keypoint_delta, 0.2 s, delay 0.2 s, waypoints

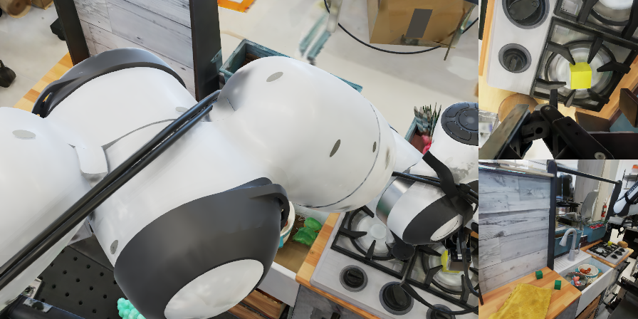R 353 829 383, 25 97 1, 13 -4 99, 66. Camera 949, 0 83 55, 100 0 0

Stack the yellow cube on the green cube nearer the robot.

R512535491507502519496495511
